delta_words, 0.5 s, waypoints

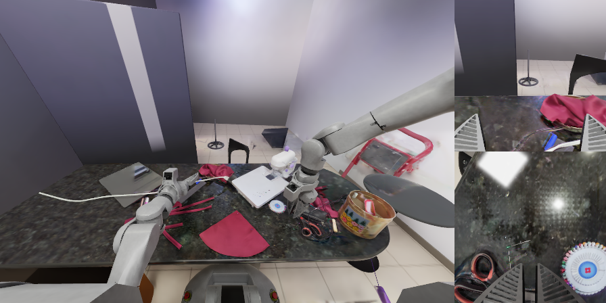R 298 555 401, 0 100 -1, -53 1 85, 14. L -219 478 572, 1 30 95, 100 -1 -1, 119. Base. Camera 614, 0 50 86, 100 0 0

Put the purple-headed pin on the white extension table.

R right 12 down 25 near 27 ccw 5 open 1 L right 0 tipaway 0
